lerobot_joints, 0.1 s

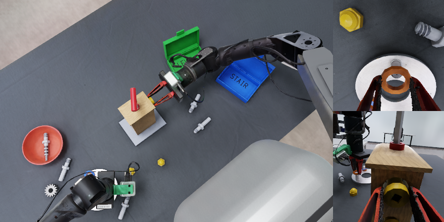R joints 11 140 -90 -87 38 52, 442 -64 173, 4 100 0, 100 -4 8, 25. L joints -17 136 -52 27 86 43, 326 216 55, 1 -2 -100, -79 61 -2, 33. Camera 222 61 919, 21 -17 -96, -63 -77 0
{"right_j1.pos": 11.0, "right_j2.pos": 140.0, "right_j3.pos": -89.9, "right_j4.pos": -87.5, "right_j5.pos": 37.7, "right_j6.pos": 52.1, "right_grip.pos": 25, "left_j1.pos": -16.8, "left_j2.pos": 135.7, "left_j3.pos": -52.1, "left_j4.pos": 26.8, "left_j5.pos": 86.3, "left_j6.pos": 42.9, "left_grip.pos": 33}

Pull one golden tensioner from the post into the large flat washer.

{"right_j1.pos": 10.7, "right_j2.pos": 136.9, "right_j3.pos": -90.0, "right_j4.pos": -87.7, "right_j5.pos": 40.6, "right_j6.pos": 52.2, "right_grip.pos": 6, "left_j1.pos": -16.8, "left_j2.pos": 135.7, "left_j3.pos": -52.1, "left_j4.pos": 26.8, "left_j5.pos": 86.3, "left_j6.pos": 42.9, "left_grip.pos": 20}
